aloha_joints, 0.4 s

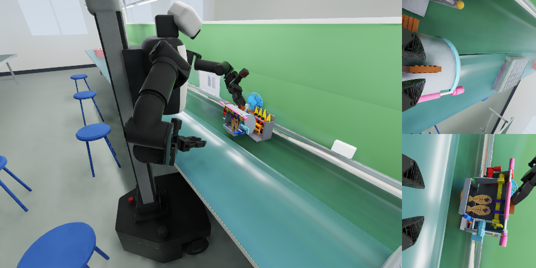R joints 40 -60 50 -117 0 -28 -45, 155 -126 99, 86 41 -29, 45 -89 7, 40. L joints -61 50 -69 -92 67 35 -47, 449 29 210, -7 -89 -45, -88 -15 44, 28. Camera -78 -940 647, 23 83 -51, 96 -27 0
[-1.072, 0.864, -1.212, -1.609, 1.170, 0.619, -0.823, 0.30, 0.704, -1.052, 0.877, -2.045, 0.005, -0.493, -0.789, 0.44]

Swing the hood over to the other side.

[-1.066, 0.851, -1.215, -1.606, 1.171, 0.616, -0.810, 0.27, 0.704, -1.052, 0.877, -2.045, 0.005, -0.493, -0.789, 0.44]
